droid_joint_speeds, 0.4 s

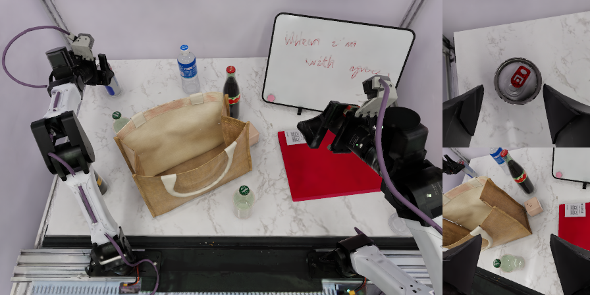R joints 20 48 75 -46 -5 27, 228 -184 372, 85 41 -33, 25 -86 -45, 85. L joints 20 132 108 -6 28 14, 612 454 126, 87 -17 -46, -18 -98 2, 74. Camera -157 -1 970, 48 4 -87, 1 -100 -4

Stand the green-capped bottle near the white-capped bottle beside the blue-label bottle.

[0.00, 0.00, 0.00, 0.00, 0.00, 0.00, 0.00, -0.04, -0.79, -0.82, 0.05, -0.13, -0.06, 0.32]
